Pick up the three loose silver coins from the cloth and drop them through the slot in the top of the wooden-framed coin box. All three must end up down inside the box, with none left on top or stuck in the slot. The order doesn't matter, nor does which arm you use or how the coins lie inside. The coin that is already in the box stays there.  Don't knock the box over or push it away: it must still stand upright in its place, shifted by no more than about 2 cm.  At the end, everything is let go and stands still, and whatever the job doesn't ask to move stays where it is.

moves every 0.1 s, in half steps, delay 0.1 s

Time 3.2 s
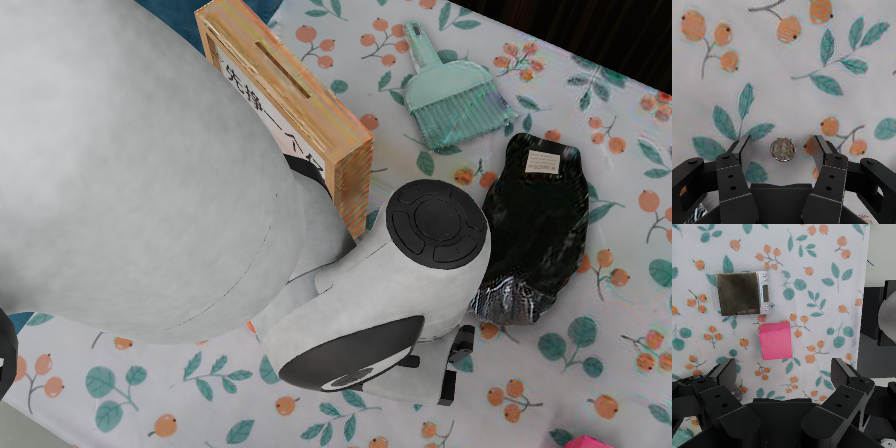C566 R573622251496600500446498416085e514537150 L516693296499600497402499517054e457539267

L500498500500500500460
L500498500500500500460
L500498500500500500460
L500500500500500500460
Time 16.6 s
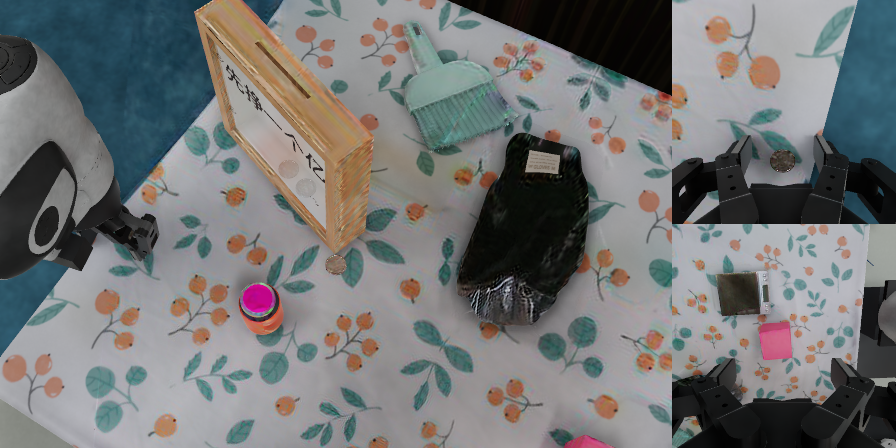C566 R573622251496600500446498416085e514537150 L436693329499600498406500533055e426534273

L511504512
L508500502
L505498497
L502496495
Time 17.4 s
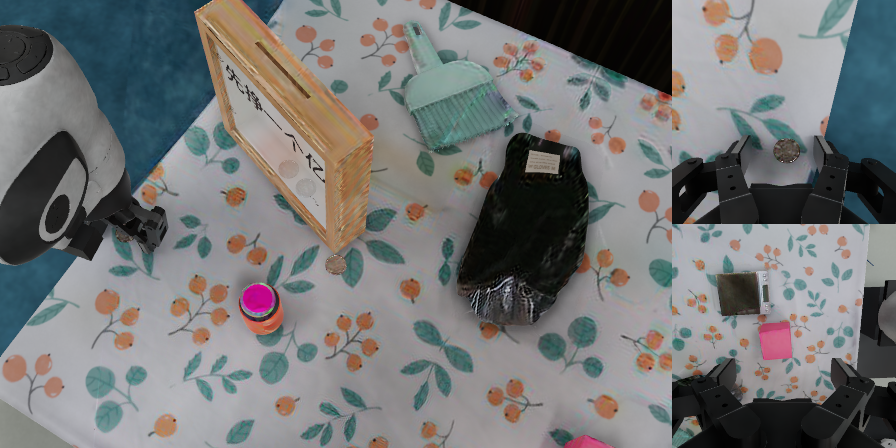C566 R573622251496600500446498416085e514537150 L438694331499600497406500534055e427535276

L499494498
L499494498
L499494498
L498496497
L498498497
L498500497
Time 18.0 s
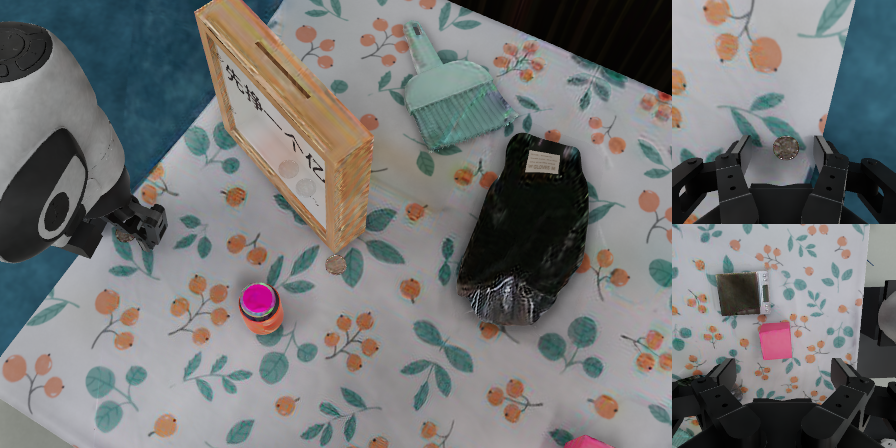C566 R573622251496600500446498416085e514537150 L438693332499600497406500534055e427535276

L500502496
hold
hold
hold
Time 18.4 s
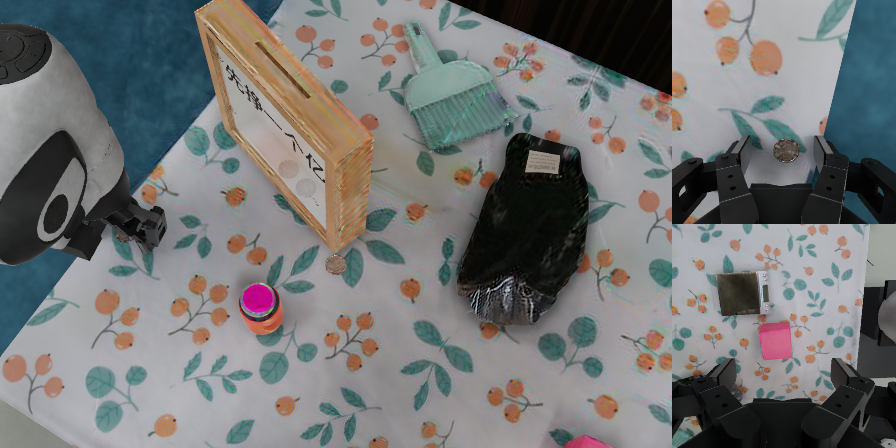C566 R573622251496600500446498416085e514537150 L438693331499600497406500534055e427534275

hold
hold
L499500503502500499460
L499500503502500499460
L499500503502500499460
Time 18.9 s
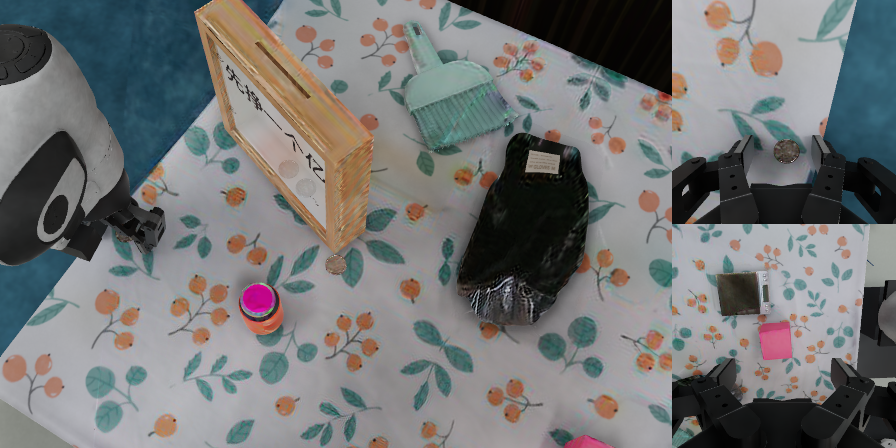C566 R573622251496600500446498416085e514537150 L438693331499600497406500534047e427534275

L499500503502500499460
L499500503502500499468
L498500501502500499477
L498502501500500500478
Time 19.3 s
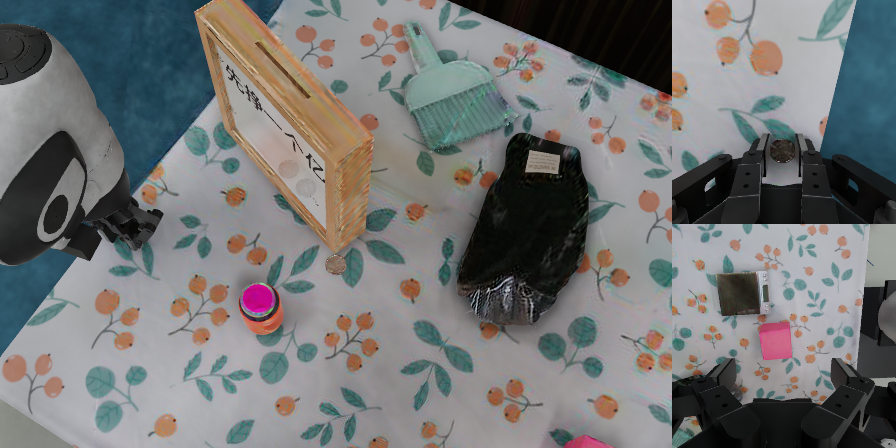C566 R573622251496600500446498416085e514537150 L438693331499600497406500535022e427534275

L498502501500500500478
L498502501
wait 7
L498490501
L500480500
L500448500
L502416499
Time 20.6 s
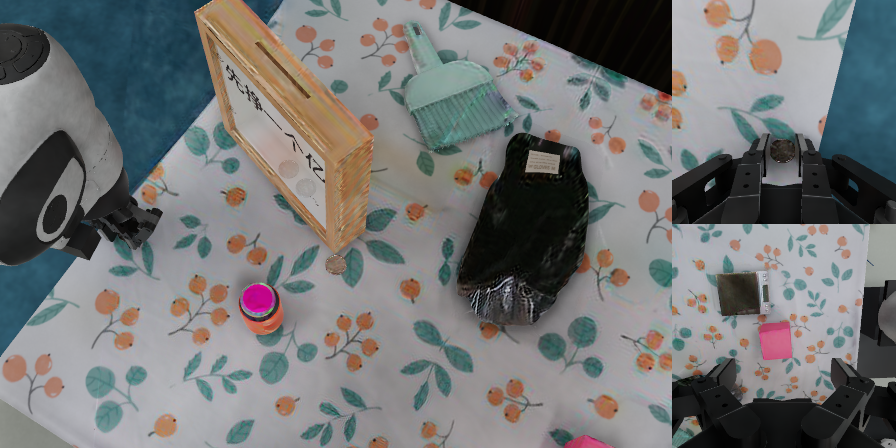C566 R573622251496600500446498416085e514537150 L438692332499600498406500534022e427534274

L504378495485510511490
L508350493474516519490
L518338499462524531490
L526336506454528537490
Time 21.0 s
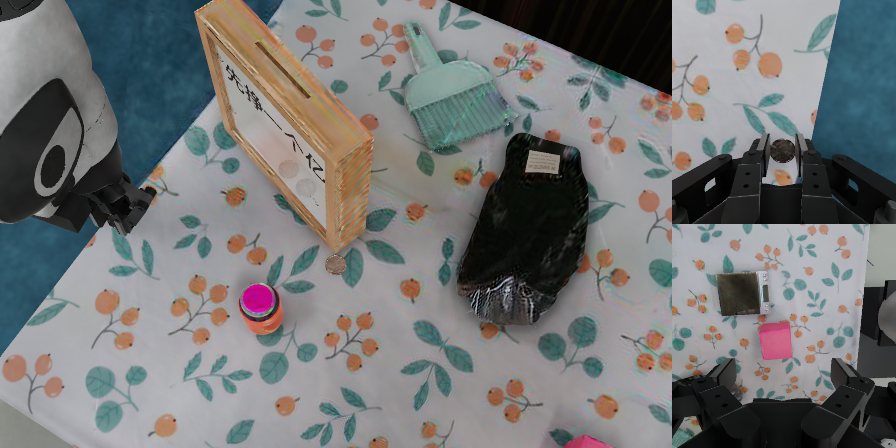C566 R573622251496600500446498416085e514537150 L438679331494599489407498536022e428530262

L540346510450532542490
L552358514447530544490
L566374520445528545490
L577386528442526544490
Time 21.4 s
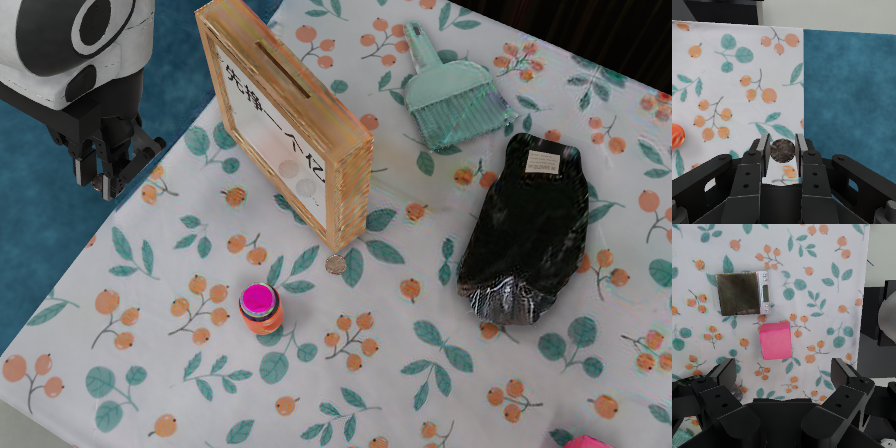C566 R573622251496600500446498416085e514537150 L442655331472591469415491551022e431530255

L591402536440526545490
L601414544439526546490
L613426549440526548490
L622436553440526548490
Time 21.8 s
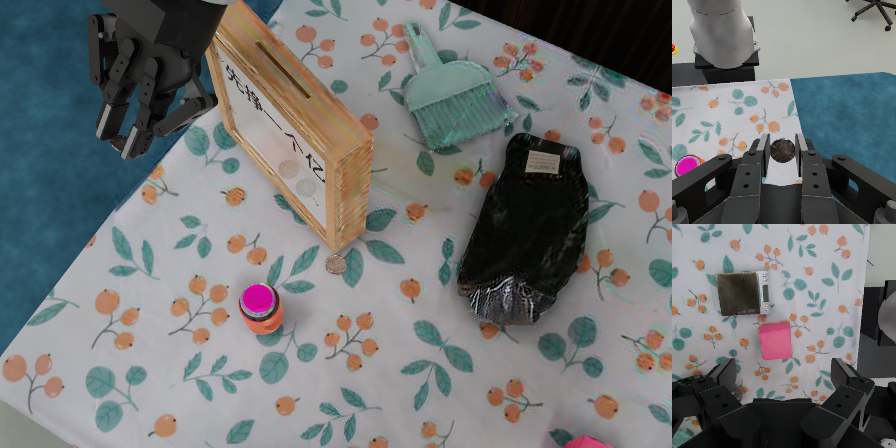C566 R573622251496600500446498416085e514537150 L453638333449572453426490566022e436535271

L631448557440524548490
L636458559440524548490
L642474560450518542490
L645488563459514532490
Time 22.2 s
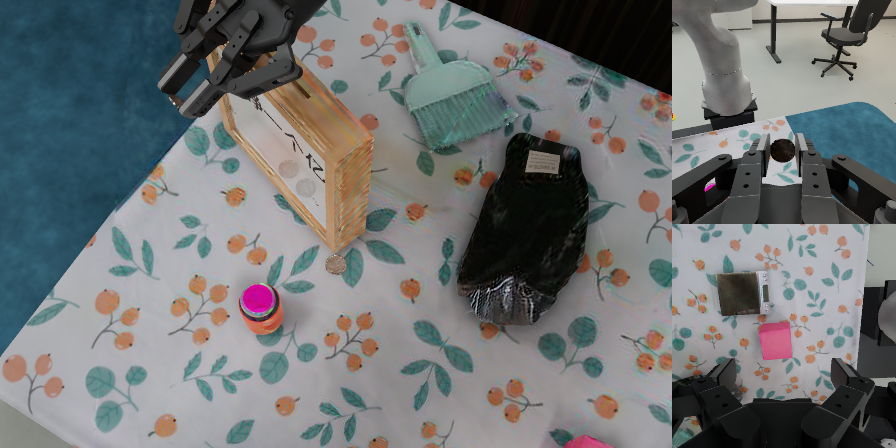C566 R573622251496600500446498416085e514537150 L469629337428543446438494578022e449551294

L632502559473506517490
L616506559487500505490
L587500552498494497490
L559492540500492496490
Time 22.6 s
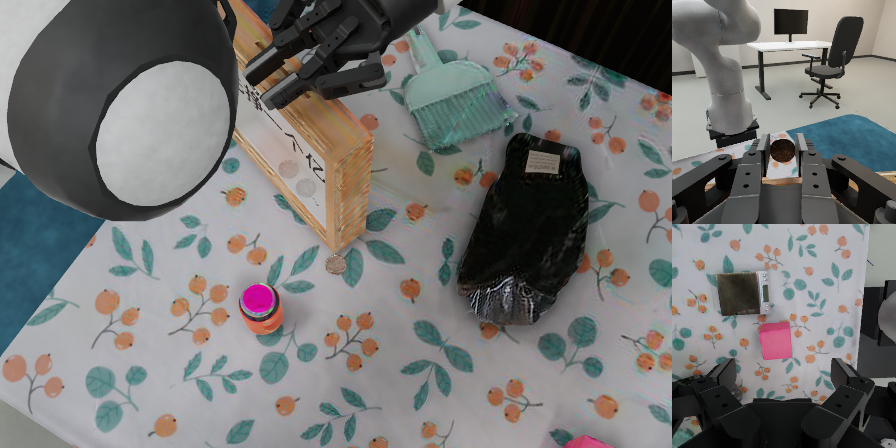C566 R573622251496600500446498416085e514537150 L485633342419525447445498583022e465575306

L534490524498494497490
L520494512
L514498504
L510498497495500503490
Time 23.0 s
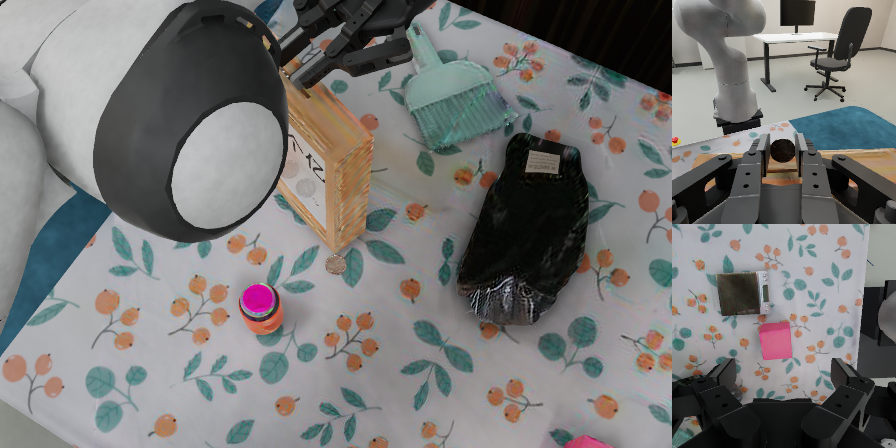C566 R573622251496600500446498416085e514537150 L490633347422529445442499581022e470584307

L509496495495502503490
L508494493495502503490
L508494493496502505490
L508494493496502505490
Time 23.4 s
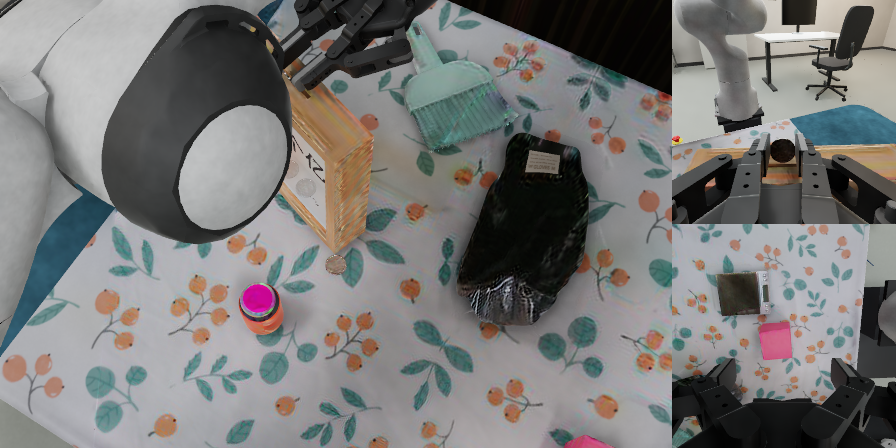C566 R573622251496600500446498416085e514537150 L490634347422529444441499581022e471586307

L508496493496502505490
L508496493496502505490
L508494493
L508494493
L508494493
L508494493
L509494495
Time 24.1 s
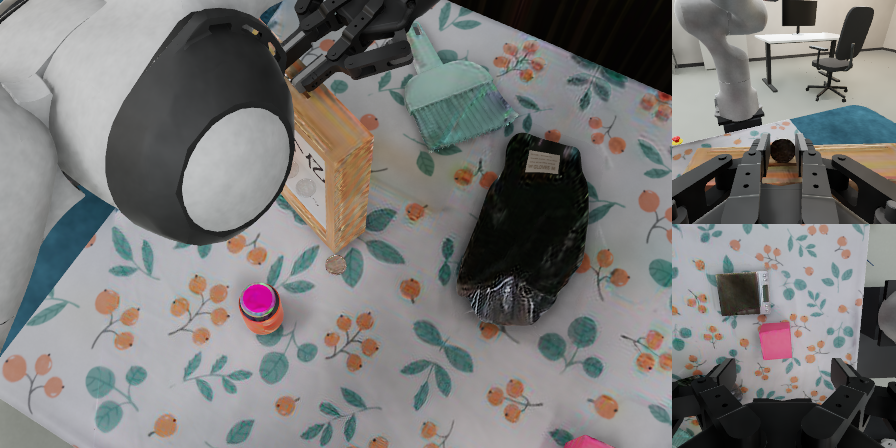C566 R573622251496600500446498416085e514537150 L490635347422528444441499581022e471587307

L505494497
L503496501
L499496503
L497496502
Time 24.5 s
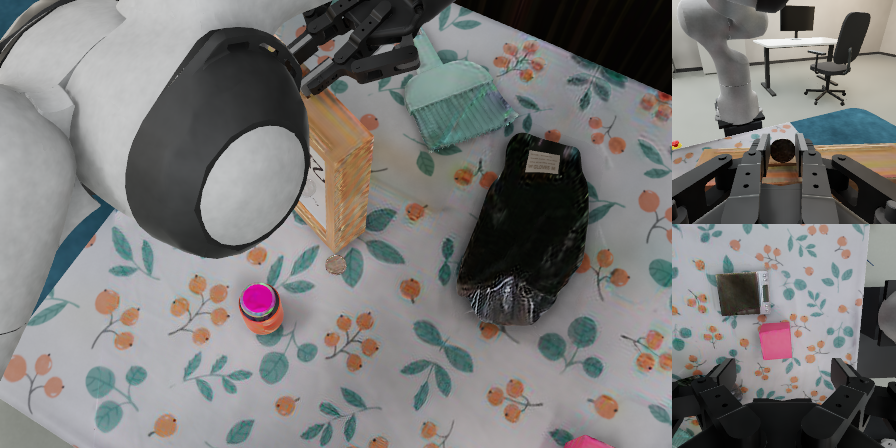C566 R573622251496600500446498416085e514537150 L492634346421526444442499582022e473589307

L497498502
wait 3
L500508500499500498490
L501516502
L501516502
L501516502
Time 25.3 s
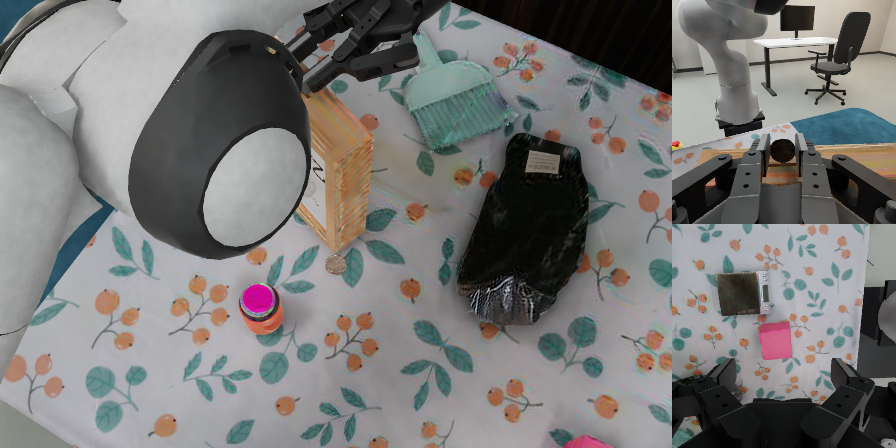C566 R573622251496600500446498416085e514537150 L491634346421526444442500582022e473589307

L501512502
L502510503
L502510503
L502510503
L502510503
L502510503
L502510503
L502510503
L502510503
L501506502
L501502502
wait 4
L494500510501504497490
L486496517500506500490
L486498517500506500490
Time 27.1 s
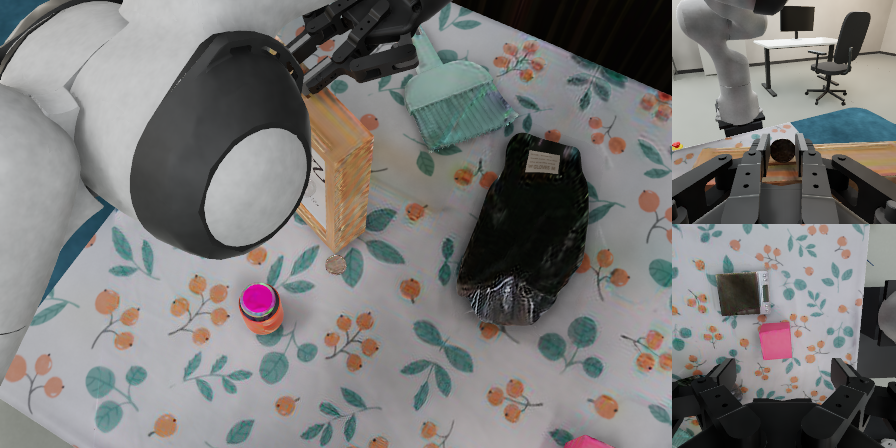C566 R573622251496600500446498416085e514537150 L491635347421526444442500582022e473590307

L490496510
L492492502
L496488497
L496488497
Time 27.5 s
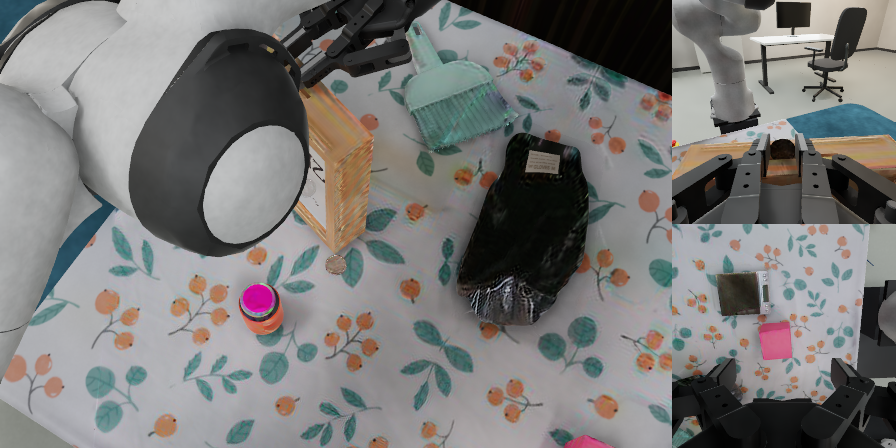C566 R573622251496600500446498416085e514537150 L490636349421527446443501583022e473590307

L498488497
L497488495
L499488494
L501488493
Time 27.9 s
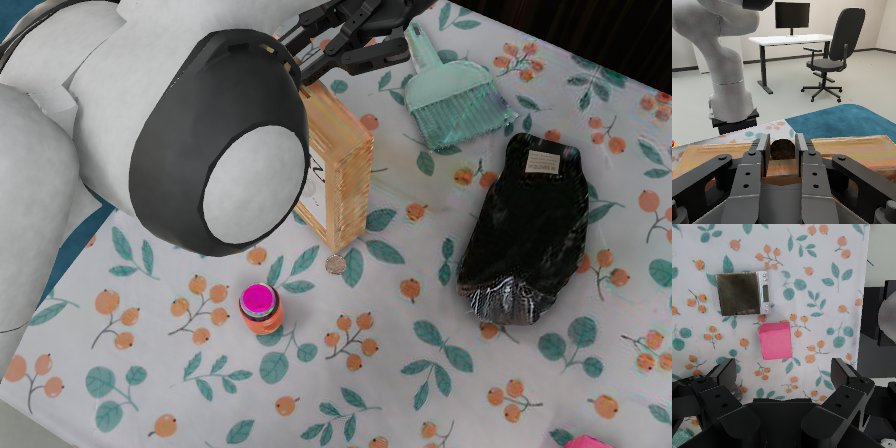C566 R573622251496600500446498416085e514537150 L490636349420527446444500583022e473590307

L501488493
L499490494
L500492496
L499494498
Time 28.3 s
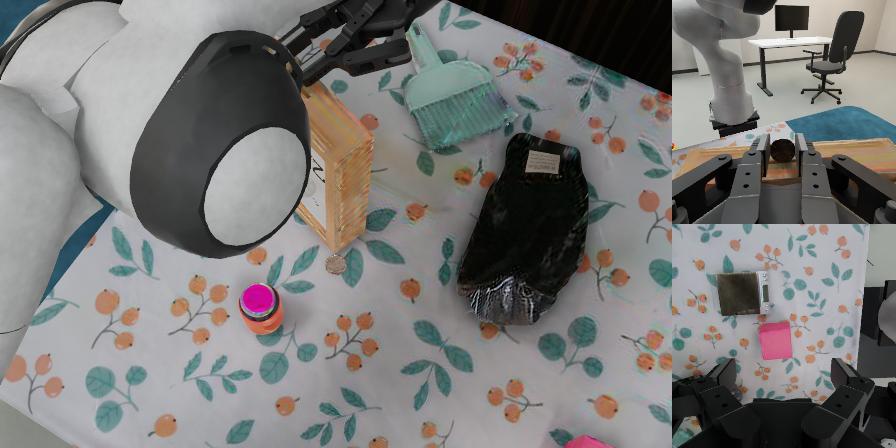C566 R573622251496600500446498416085e514537150 L490635349420526446444500583022e473590307

hold
hold
hold
hold
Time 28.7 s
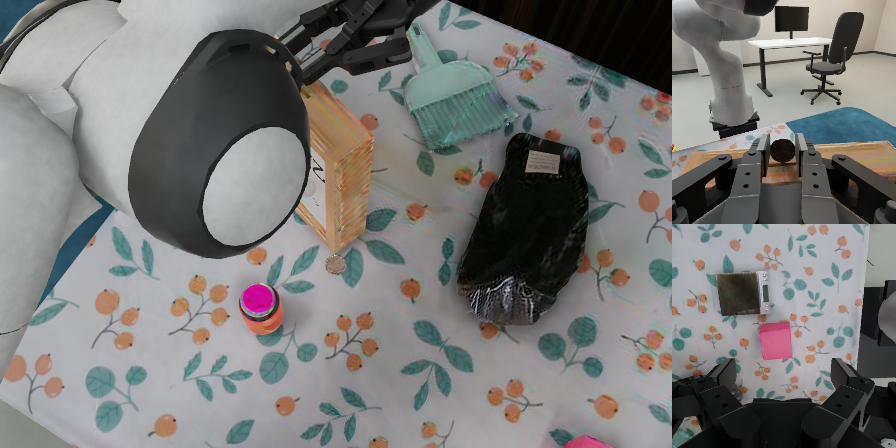C566 R573622251496600500446498416085e514537150 L490634348420526446444500583022e473589307

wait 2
L503504496502498499490
L508508491503496496490
L510510494503496496490
L511514496504496495490
L511518496504496495490
L511520496504496495490
L511518496504496495490
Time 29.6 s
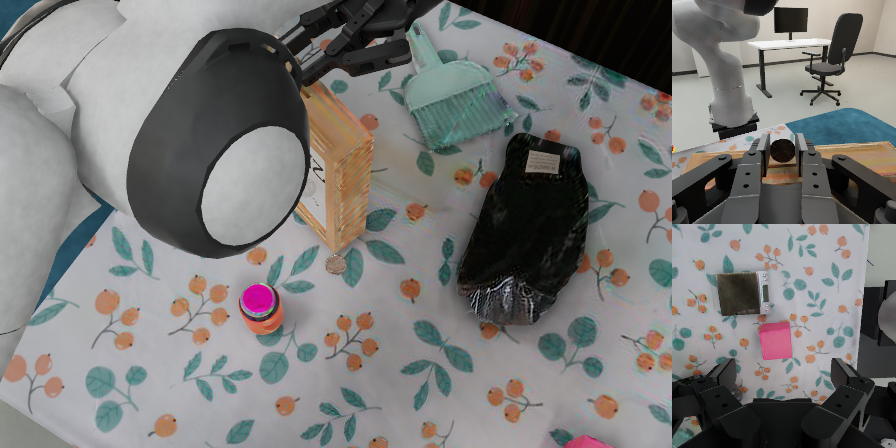C566 R573622251496600500446498416085e514537150 L490634348419525446445500583022e473589307

L511518496504496495490
L511516496504496495490
L511516496504494495490
L511514496504494495490
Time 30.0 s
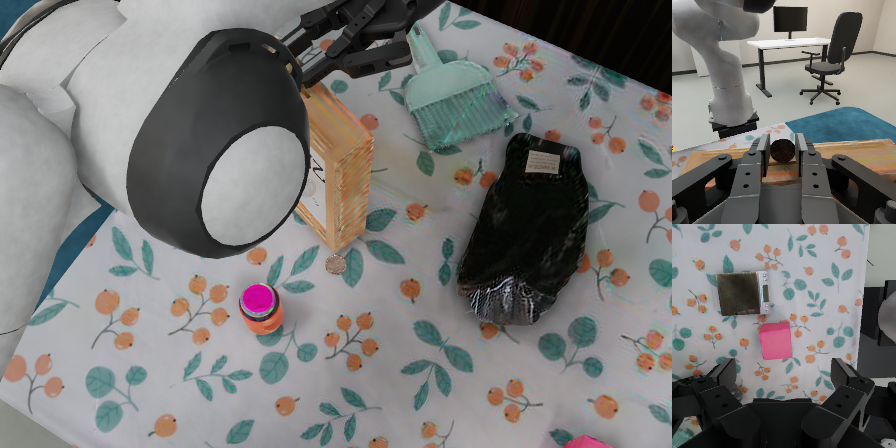C566 R573622251496600500446498416085e514537150 L490635348419526447445500583022e473589307

L510514497503496496490
L503508498
L498504501
L498504501
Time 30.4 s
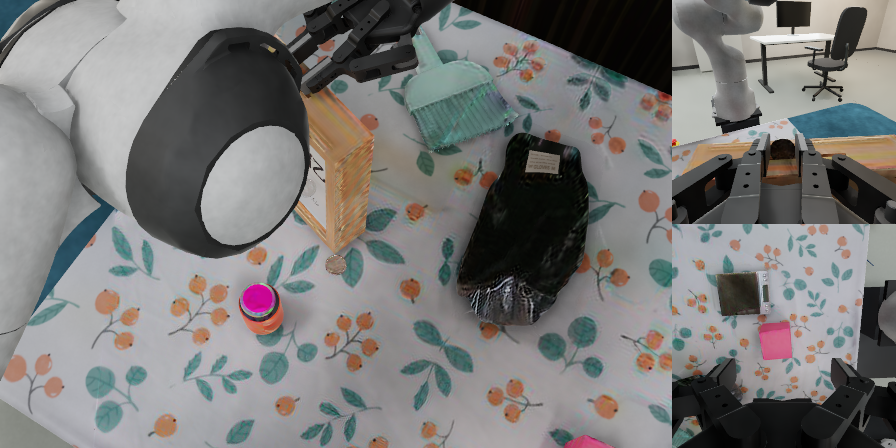C566 R573622251496600500446498416085e514537150 L491636347421528446444500583022e473589307

hold
hold
hold
hold
L500504500500500500514
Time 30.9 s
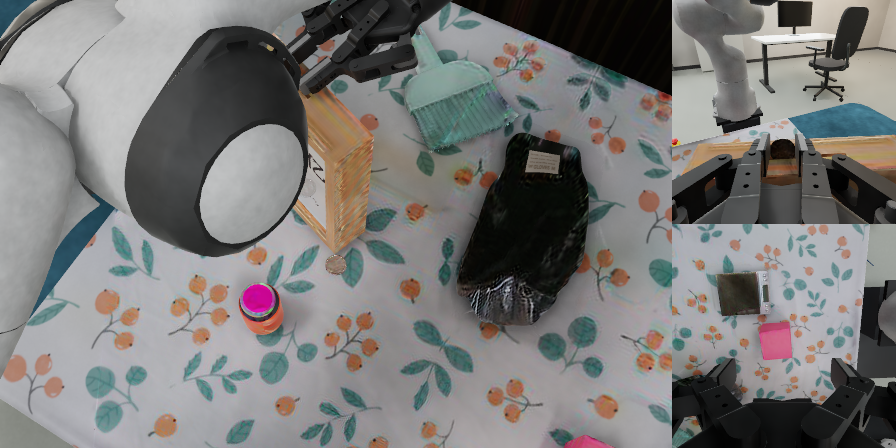C566 R573622251496600500446498416085e514537150 L491636347421528445443500582022e473589307

L500504500500500500514
L500504500500500500514
L500500500500500500506
L500496500
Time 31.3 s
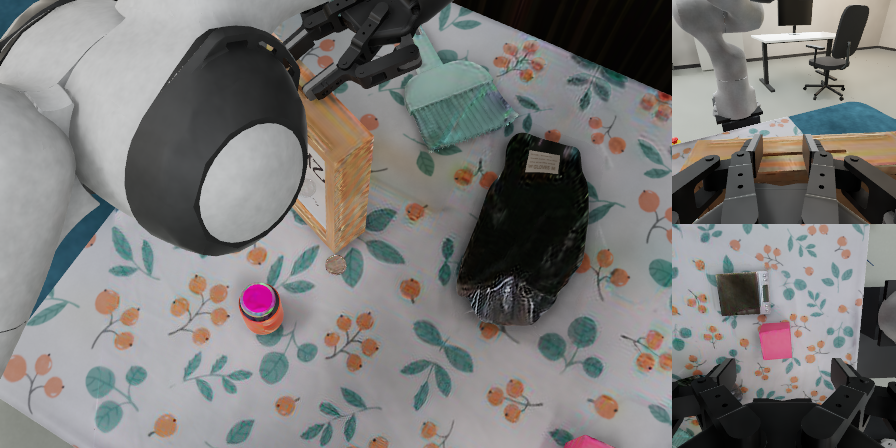C566 R573622251496600500446498416085e514537150 L491637348421528445443500582036e473589307

L500494500
L500494500
L500494500
L500494500
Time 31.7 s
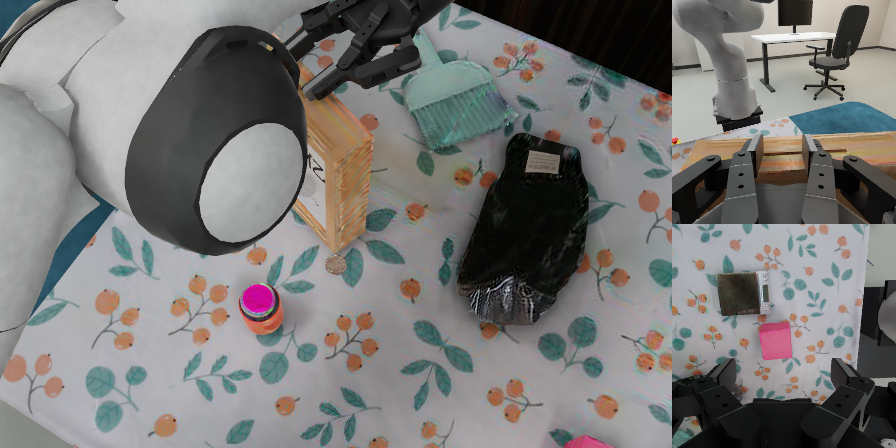C566 R573622251496600500446498416085e514537150 L491637348421528445443500582035e473589307

L500494500
L500494500
L500494500
L498494501
L499488498503502501519
L501482497504504503519
L506468483511510503516
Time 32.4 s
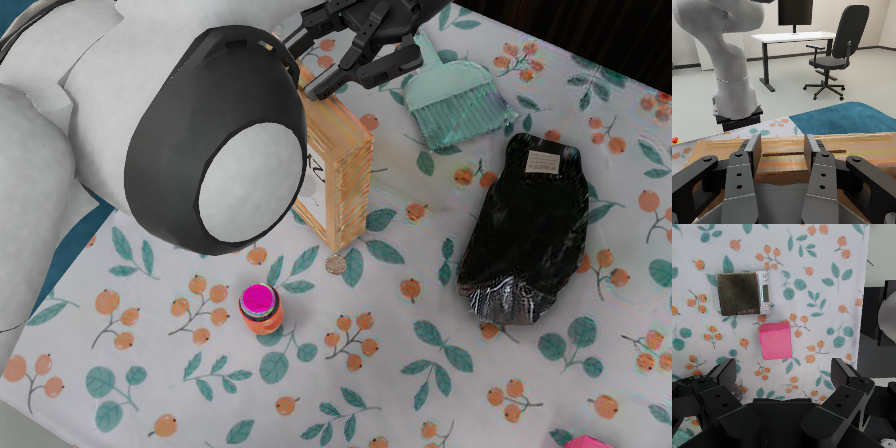C566 R573622251496600500446498416085e514537150 L492637348421528445443500582043e472588307

L509456467516516505507
L518452442529520502500
L521450419538522502500
L523458398547522499500
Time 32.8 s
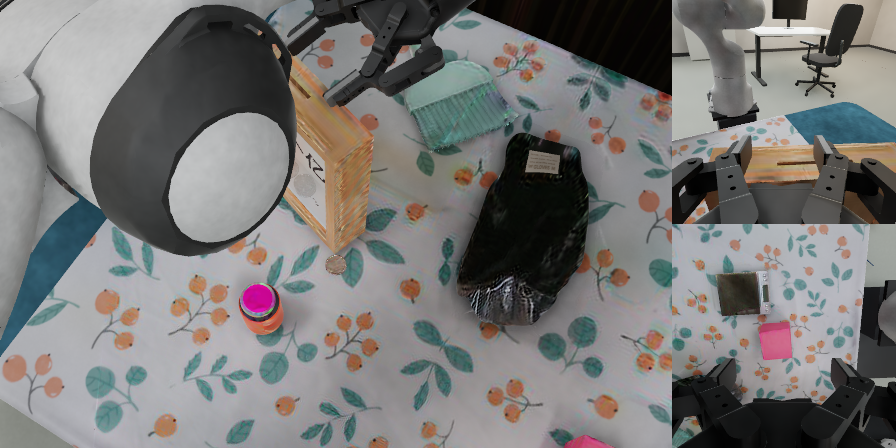C566 R573622251496600500446498416085e514537150 L495632344419533452447492584055e471580303

L516468385556520498500
L509486385564518496500
L501502387568516494500
L492524397572512489500
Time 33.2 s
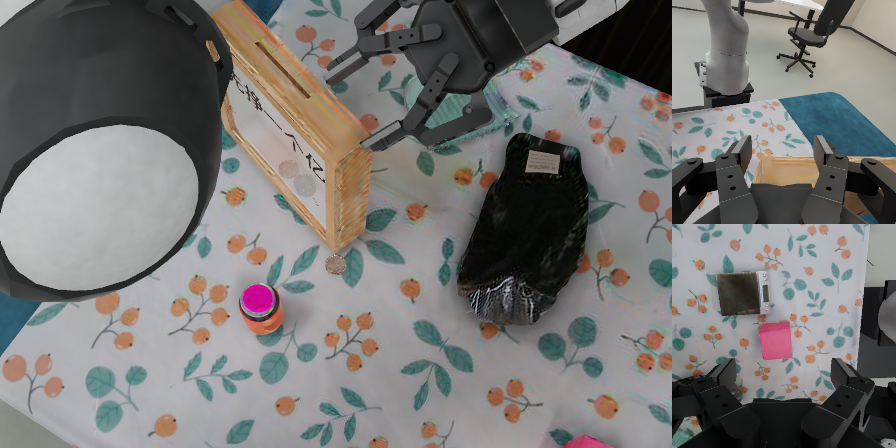C566 R573622251496600500446498416085e514537150 L503627329416547471454469583055e467560292

L486538407575510486500
L480554424577506482500
L475564439580506478500
L470576459580504475500
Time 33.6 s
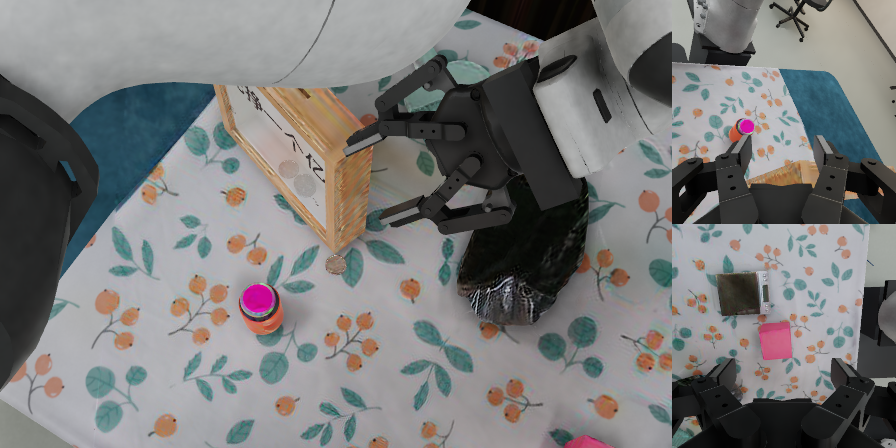C566 R573622251496600500446498416085e514537150 L507631317419558492454446571055e461546279

L467582477581504473500
L465588495577504470500
L464592506575504467500
L466596517571502463500
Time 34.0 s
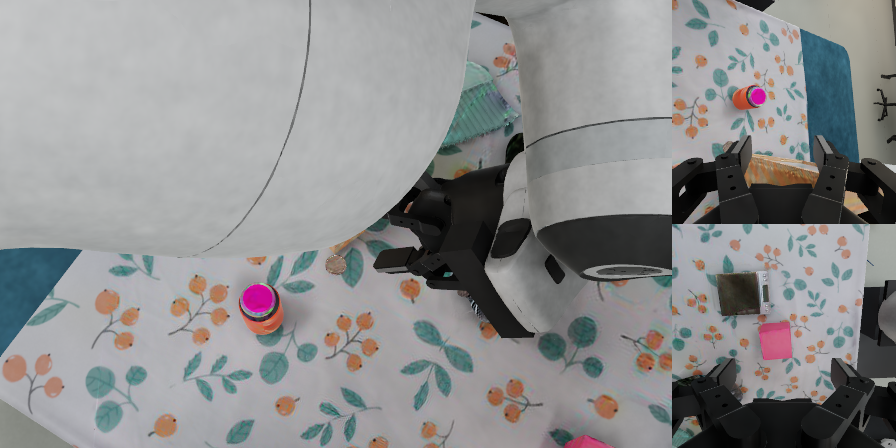C566 R573622251496600500446498416085e514537150 L505646310429568519443429541055e455538267

L467596523565500461500
L470596528559500458500
L475594533552498454500
L479592537542498451500
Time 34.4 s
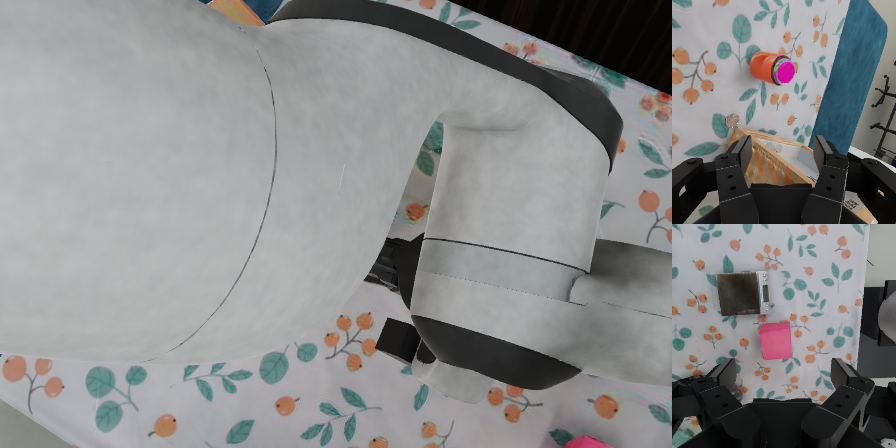C566 R573622251496600500446498416085e514537150 L501661312442570542428432516055e452536263

L483588539533498449500
L488580536522498449500
L492574534513498449500
L495566532504498450500
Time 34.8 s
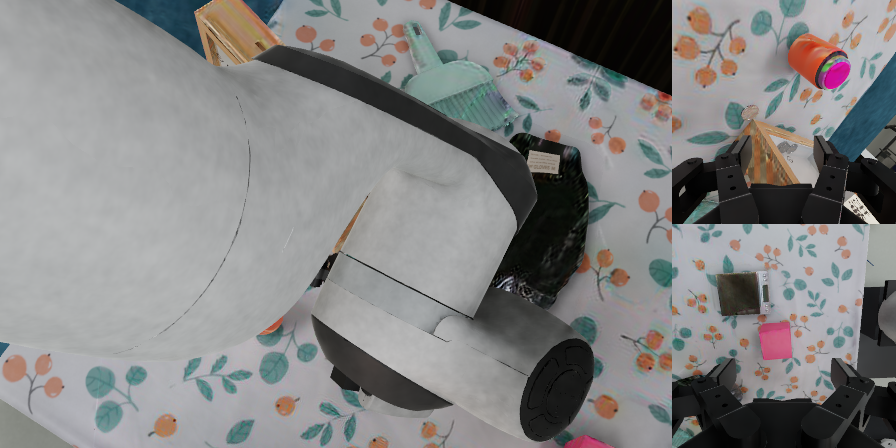C566 R573622251496600500446498416085e514537150 L499675316460575553413452503055e451536265

L499562531498500451500
L501556527491502455500
L502552524485502458500
L505546520484504463500
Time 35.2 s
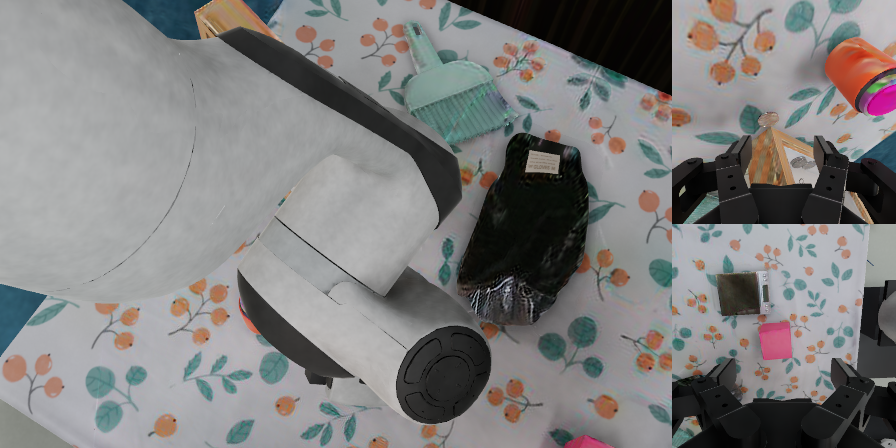C566 R573622251496600500446498416085e514537150 L499684320480583553403476502055e449536268

L505542520484504468500
L505536518485504474500
L504532516487504477500
L506526515490506483500
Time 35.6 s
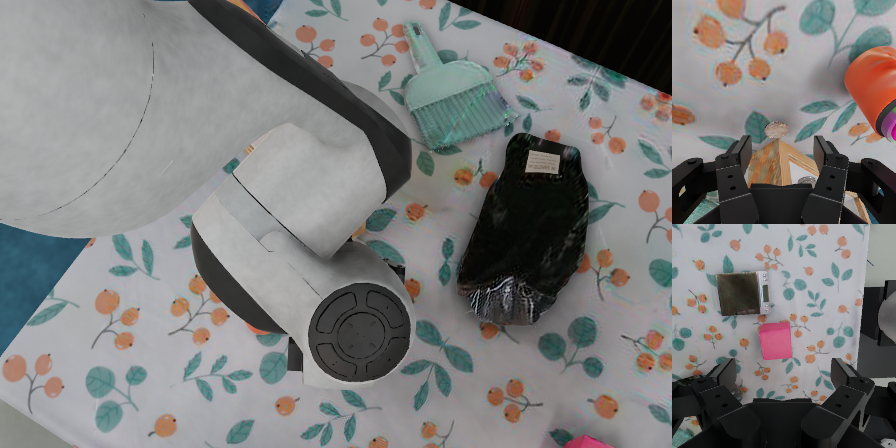C566 R573622251496600500446498416085e514537150 L499689321495588546400493503055e447537273

L509520516493506488500
L510516517495506491500
L512512516497506495500
L510510517
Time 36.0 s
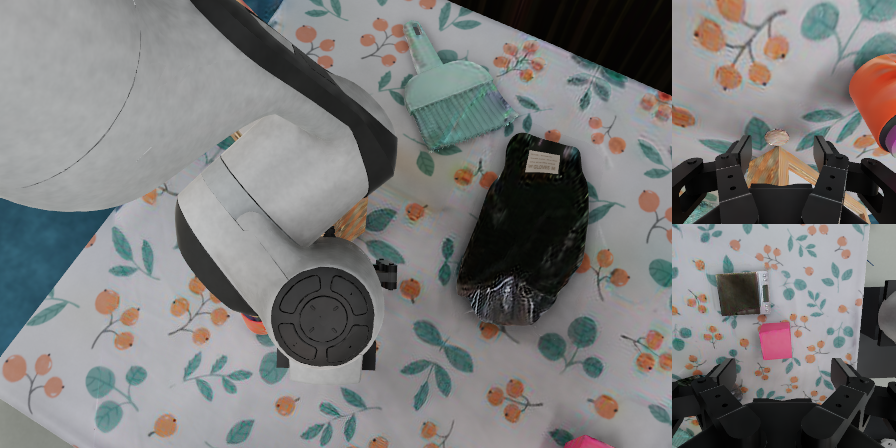C566 R573622251496600500446498416085e514537150 L498690321500590543400499503055e446538276

L507508517
L507508517
L503508514
L503506510
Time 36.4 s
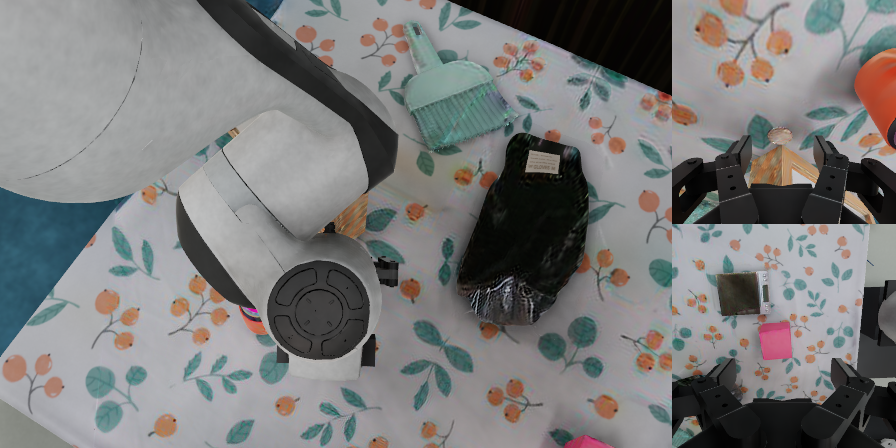C566 R573622251496600500446498416085e514537150 L499691322502590543400500505055e447538277

L502504503
hold
hold
hold
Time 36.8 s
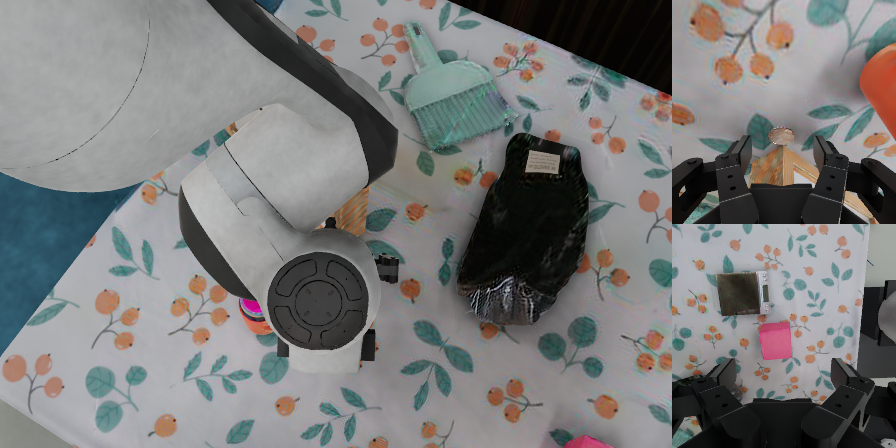C566 R573622251496600500446498416085e514537150 L500692323503591542400500505055e447539278

hold
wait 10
L500498500501500502460
L499498498501500502460
L499500498501498502460
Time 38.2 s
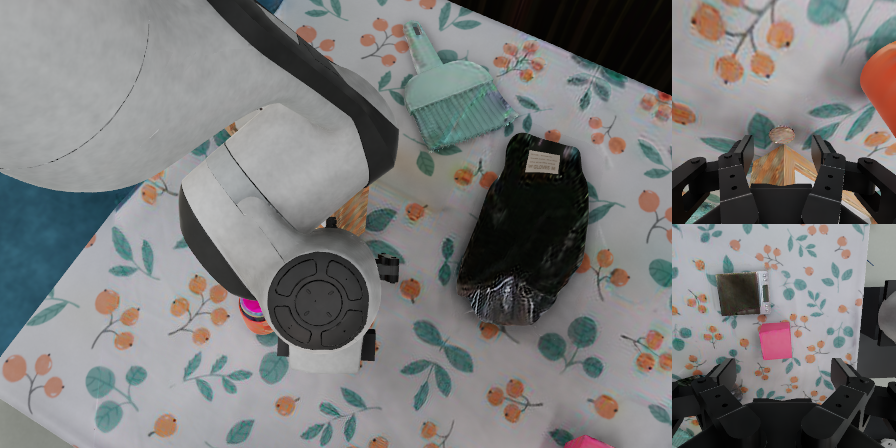C566 R573622251496600500446498416085e514537150 L500692323503590543400500506047e447539278

L497500499501498502460
L497500499501498502468
L496500500501498502477
L492506498498498501487
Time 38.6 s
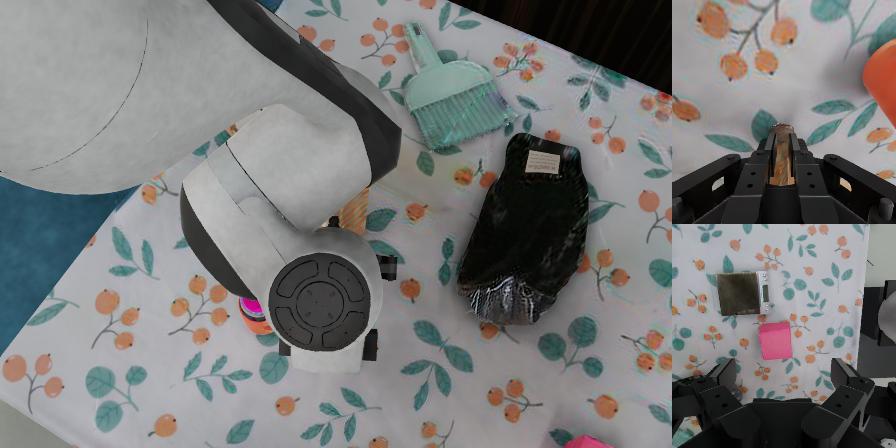C566 R573622251496600500446498416085e514537150 L500691323503590543400501506008e447539278

L496506500
L497504504
L499504503
L499504503
L499504503
L499504503
L499504503
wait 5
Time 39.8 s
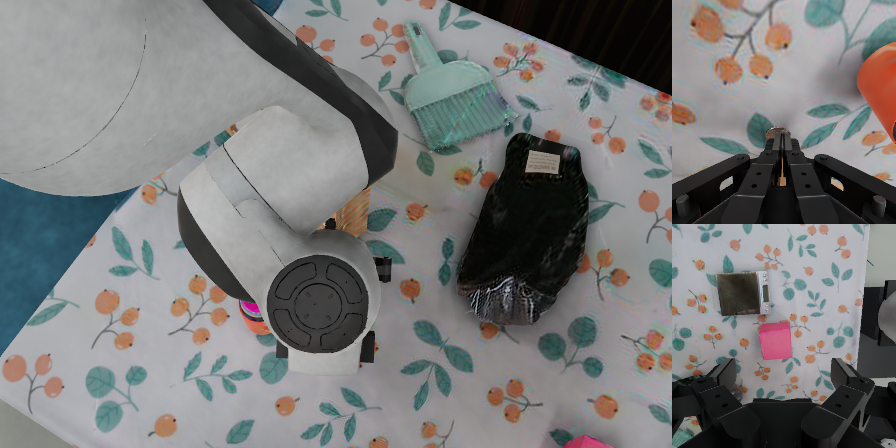C566 R573622251496600500446498416085e514537150 L499691323502590543400500506001e447539278

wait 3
L502498499500500500540
L502494499500500500540
L502494499500500500540
L502494499498500501540
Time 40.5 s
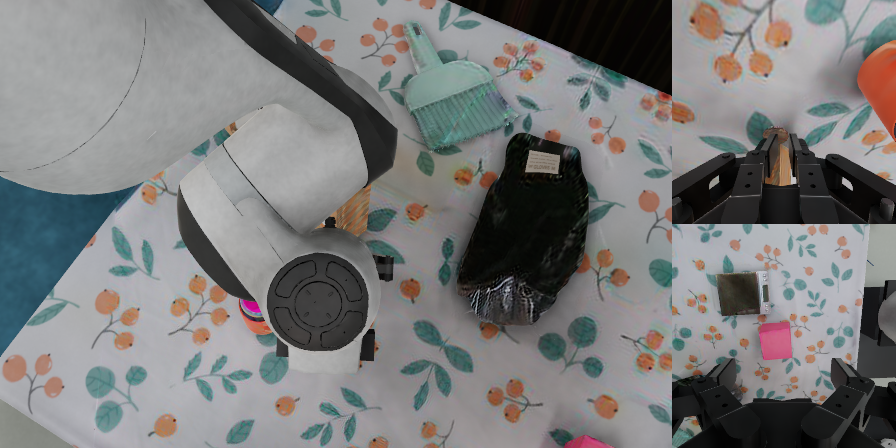C566 R573622251496600500446498416085e514537150 L499691323502590543400500505018e447539278

L504500500500500500532
L507506501500500500523
L505506502500502500513
L506502503
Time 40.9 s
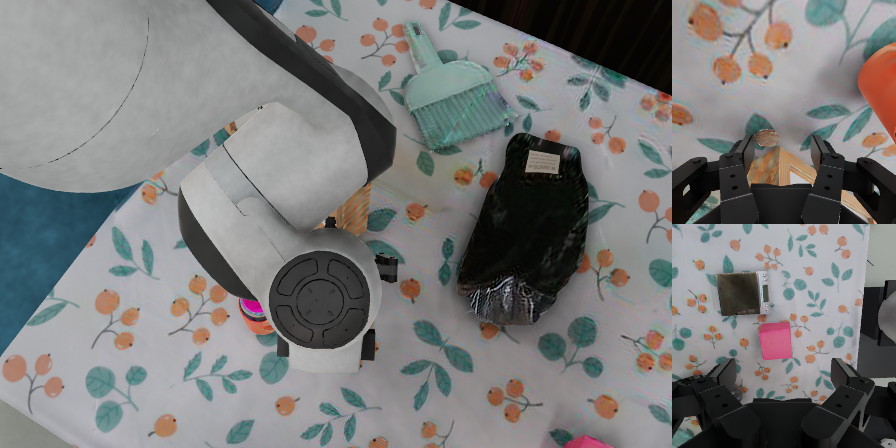C566 R573622251496600500446498416085e514537150 L499692323502591542400500505053e447539278

L505498504
L504492503
L504492503
L504492503
L504492503
L504492503
L504488503503492501500
L505486502503482501500
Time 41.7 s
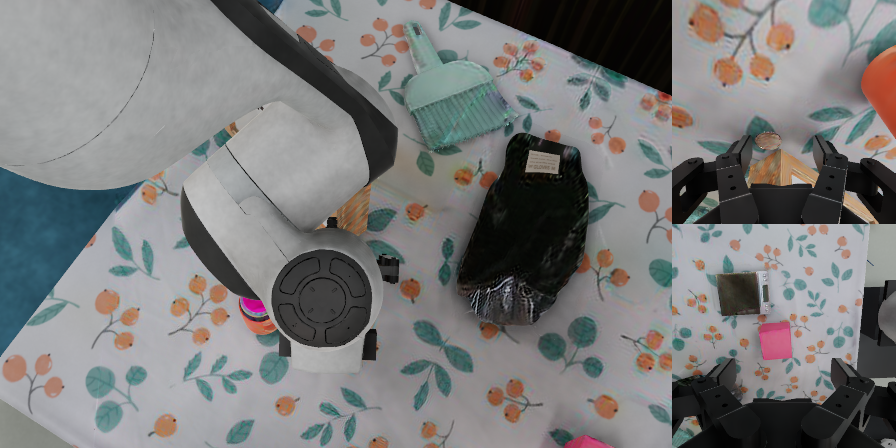C566 R573622251496600500446498416085e514537150 L500693323502591542400500505054e447540279

L507484501503472501500
L511484499503468501500
L514486497503466501500
L515488494503466501500
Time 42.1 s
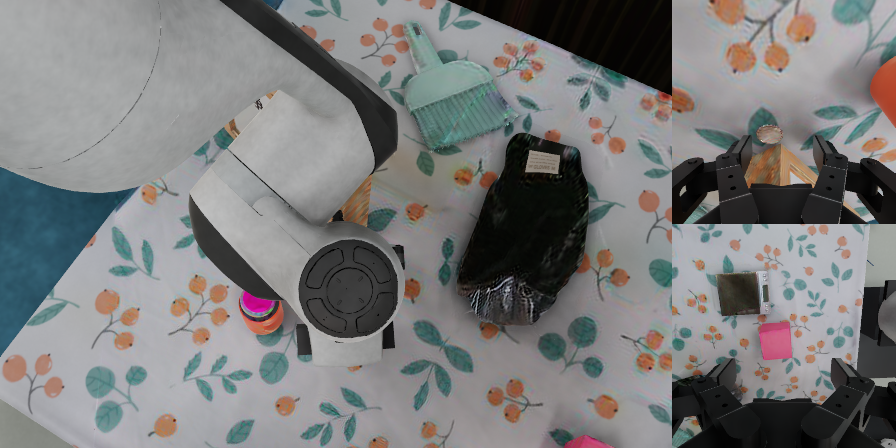C566 R573622251496600500446498416085e514537150 L500692324496591541400500491054e448540279

L515490494503466501500
L515494494503466501500
L514500492503468501500
L512504493503472501500
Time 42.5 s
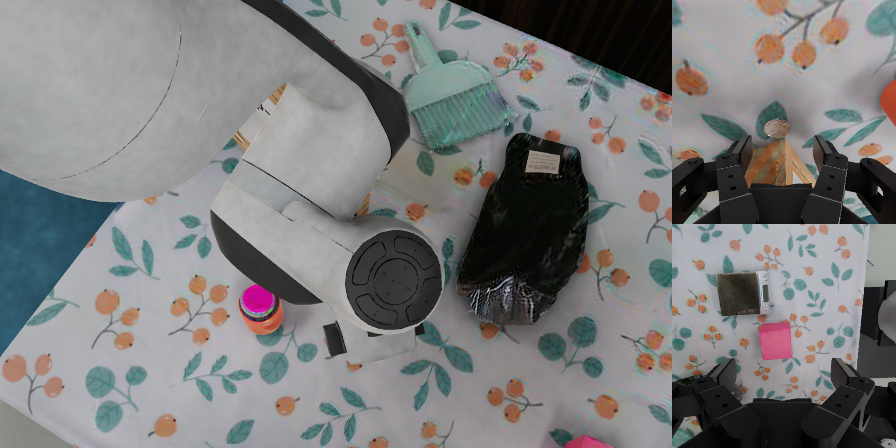C566 R573622251496600500446498416085e514537150 L501691325489591540403499475054e449540278

L511506491502480499500
L510506490502486499500
L508504491502490499500
L508500489502492499500
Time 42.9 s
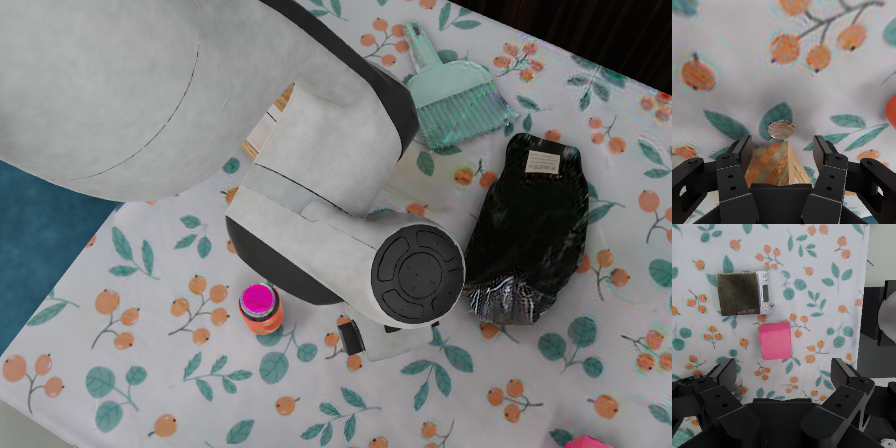C566 R573622251496600500446498416085e514537150 L502692325485591539405499467054e450541279

L508498491502492499500
L508498491503494498500
L507498492
L505498493
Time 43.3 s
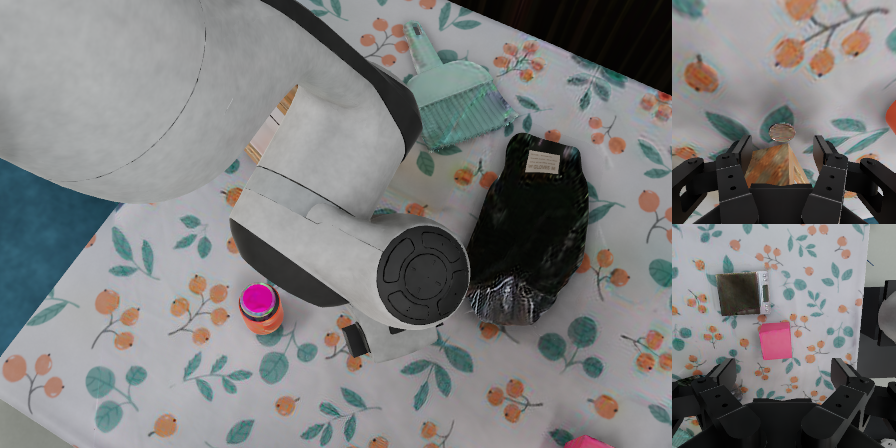C566 R573622251496600500446498416085e514537150 L502692324485591539406499465054e451541279

hold
hold
L497498504
L497498504
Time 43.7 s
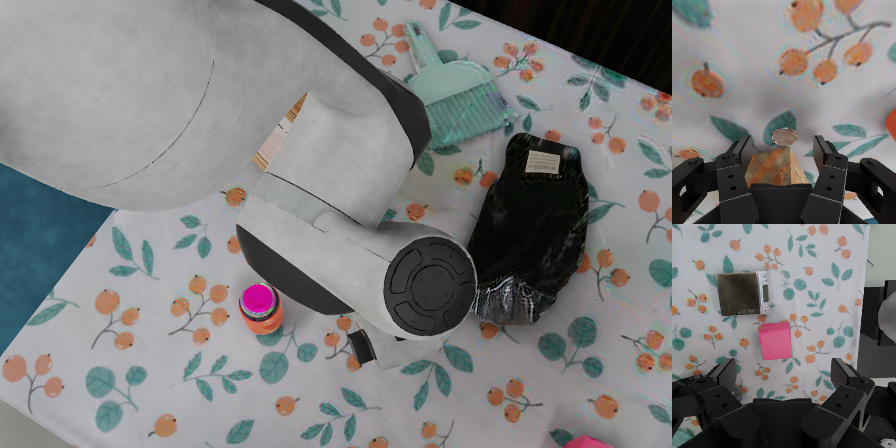C566 R573622251496600500446498416085e514537150 L503692323485590540407500464054e451541278

L497498504
L497498504
L497498504
L497498504
L497498504
L497498504
L497498504
L497498504
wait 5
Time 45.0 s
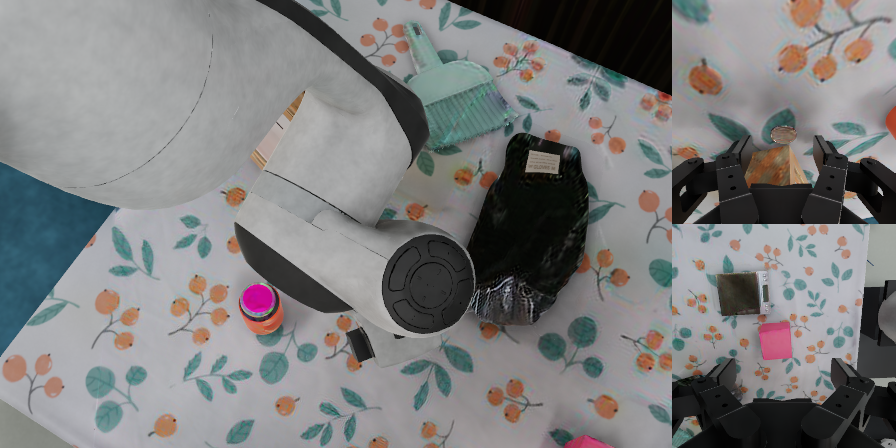C566 R573622251496600500446498416085e514537150 L503692324485590540407500464054e451541279

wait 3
L498504497
L498506497
L498506497
L499506494
